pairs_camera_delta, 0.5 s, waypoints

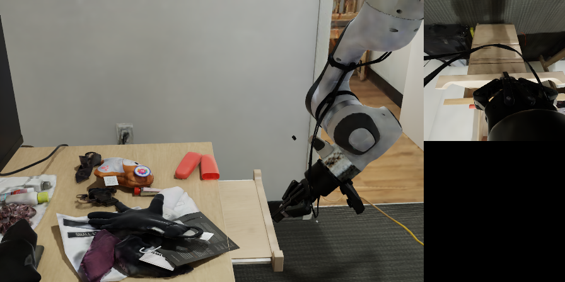R 155 178 1244, -70 66 26, 3 39 -92, 0. Camera 605, 0 -91 -42

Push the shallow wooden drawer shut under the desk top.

position x=-120 y=+16 z=+1 rotation rx=-3.3 ry=-11.2 rz=+25.8 grip=+1
